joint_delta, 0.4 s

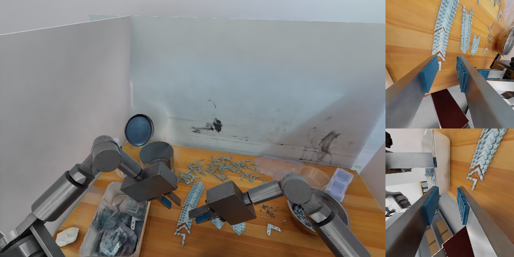R joints 132 -92 56 81 64 -78 -135, 351 -16 133, 1 82 -57, 0 -57 -82, 28. L joints -125 -95 133 -92 -42 94 -55, 399 61 131, 2 -52 -85, -3 -85 52, 28. Torso joints 111. Base. Camera 53 0 691, 81 -1 -59, 0 -100 1

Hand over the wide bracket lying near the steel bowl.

R500500500500500500500501 L503498525505477454469499 B500500500
